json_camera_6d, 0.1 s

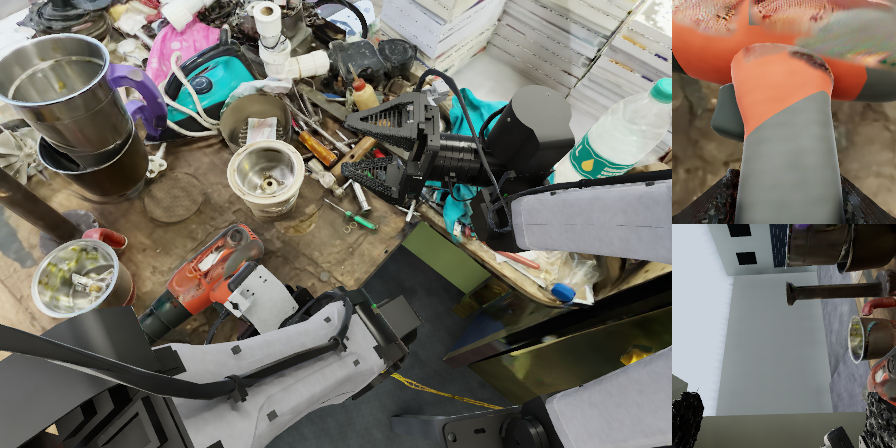R 20 -90 454, -99 -12 1, -5 48 88, 84. L -108 121 526, -62 -13 77, 62 -69 38, 43. Camera 633, 4 -43 -90
{"right": {"position": [0.020, -0.090, 0.454], "rotation": [0.108, -0.869, 0.483, -0.045, 0.481, 0.876], "gripper": 0.084}, "left": {"position": [-0.108, 0.121, 0.526], "rotation": [-0.481, -0.714, -0.508, 0.621, -0.687, 0.376], "gripper": 0.043}}

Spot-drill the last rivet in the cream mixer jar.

{"right": {"position": [0.020, -0.090, 0.454], "rotation": [0.106, -0.869, 0.483, -0.045, 0.481, 0.876], "gripper": 0.084}, "left": {"position": [-0.109, 0.117, 0.534], "rotation": [-0.438, -0.704, -0.559, 0.649, -0.678, 0.345], "gripper": 0.000}}
